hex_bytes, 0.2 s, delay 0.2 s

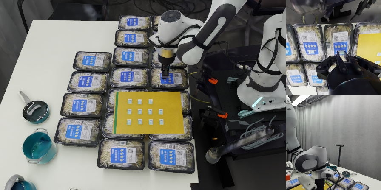R 101 933 719, 1 100 1, -5 1 -100, 25. Camera 1036, 0 84 55, 100 0 0

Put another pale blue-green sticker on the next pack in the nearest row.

803802829800800800FE8
